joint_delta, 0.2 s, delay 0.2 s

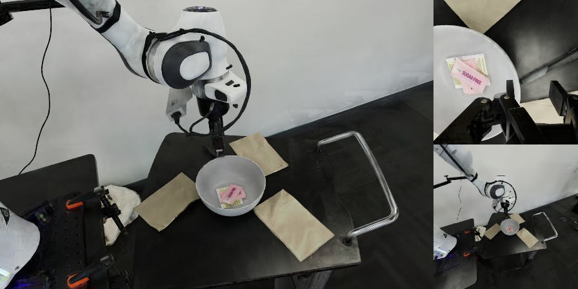R joints -6 21 13 -128 -21 146 41, 538 51 86, -1 -12 -99, 31 94 -11, 45. Camera 361 -481 632, 22 69 -69, 93 -37 -7

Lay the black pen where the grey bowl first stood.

R546477473500613493842499
